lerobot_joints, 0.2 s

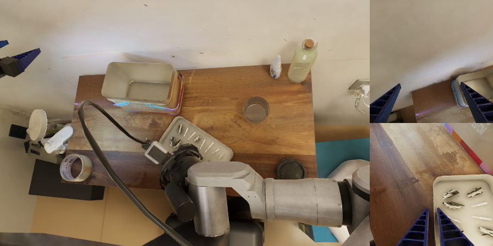R joints -39 -45 82 -125 -6 53 -45, 237 23 17, 36 57 -74, 85 -53 0, 17. L joints -14 46 29 -131 58 88 84, 441 315 316, 78 -22 -58, -28 -96 -1, 103. Camera 161 -198 705, 24 26 -94, 7 -97 -25
{"right_j1.pos": -38.8, "right_j2.pos": -44.8, "right_j3.pos": 81.9, "right_j4.pos": -125.4, "right_j5.pos": -5.5, "right_j6.pos": 52.6, "right_j7.pos": -45.2, "right_grip.pos": 16, "left_j1.pos": -14.3, "left_j2.pos": 46.0, "left_j3.pos": 28.6, "left_j4.pos": -131.4, "left_j5.pos": 58.2, "left_j6.pos": 87.9, "left_j7.pos": 84.3, "left_grip.pos": 100}

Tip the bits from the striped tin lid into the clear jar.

{"right_j1.pos": -38.7, "right_j2.pos": -44.7, "right_j3.pos": 81.9, "right_j4.pos": -124.9, "right_j5.pos": -5.4, "right_j6.pos": 52.2, "right_j7.pos": -45.2, "right_grip.pos": 6, "left_j1.pos": -14.3, "left_j2.pos": 46.0, "left_j3.pos": 28.6, "left_j4.pos": -131.4, "left_j5.pos": 58.2, "left_j6.pos": 87.9, "left_j7.pos": 84.3, "left_grip.pos": 100}
